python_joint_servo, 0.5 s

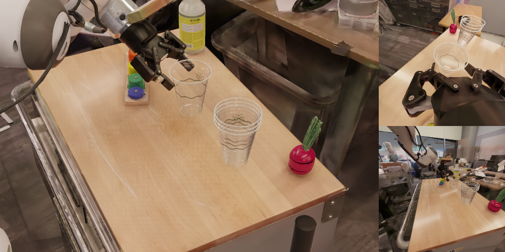R joints 15 49 2 -71 -53 92 -56, 698 0 81, -2 -82 -58, -100 1 3, 87. Camera -230 -506 819, 68 36 -64, 47 -89 0
arm.servo_j([0.265, 0.854, 0.042, -1.246, -0.920, 1.608, -0.973])
arm.gripper.move(0.087)

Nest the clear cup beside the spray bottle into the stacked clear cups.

arm.servo_j([0.259, 0.828, 0.043, -1.290, -0.932, 1.644, -0.943])
